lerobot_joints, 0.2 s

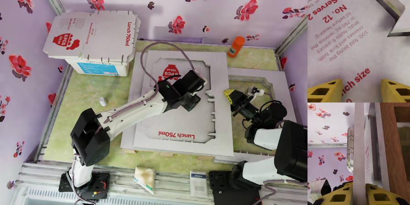R joints -24 91 16 72 -65 85, 328 -280 150, 75 66 -3, -1 -4 -100, 9. L joints -55 119 103 -37 -5 -6, 322 -136 138, 41 -43 -80, -73 -68 0, 40. Camera -6 10 803, 41 1 -91, -1 -100 -2
{"right_j1.pos": -23.6, "right_j2.pos": 91.1, "right_j3.pos": 15.6, "right_j4.pos": 71.6, "right_j5.pos": -65.0, "right_j6.pos": 85.3, "right_grip.pos": 10, "left_j1.pos": -55.2, "left_j2.pos": 119.4, "left_j3.pos": 102.8, "left_j4.pos": -36.8, "left_j5.pos": -5.3, "left_j6.pos": -6.4, "left_grip.pos": 43}

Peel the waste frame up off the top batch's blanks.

{"right_j1.pos": -23.7, "right_j2.pos": 88.3, "right_j3.pos": 17.7, "right_j4.pos": 72.7, "right_j5.pos": -66.2, "right_j6.pos": 92.4, "right_grip.pos": 0, "left_j1.pos": -55.2, "left_j2.pos": 120.0, "left_j3.pos": 102.5, "left_j4.pos": -38.0, "left_j5.pos": -5.2, "left_j6.pos": -6.5, "left_grip.pos": 43}
